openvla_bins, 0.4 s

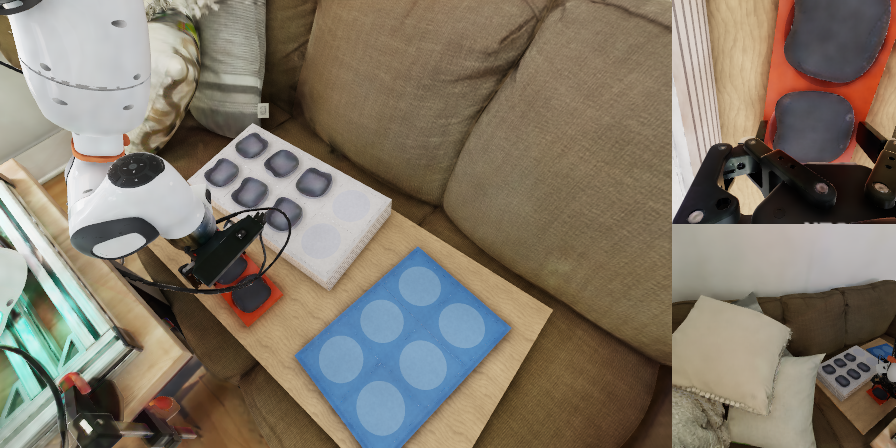R -242 97 765, 11 51 85, -60 72 -35, 87. Camera 880, -11 -50 -86

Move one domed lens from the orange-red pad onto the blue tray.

128 128 128 128 128 128 249
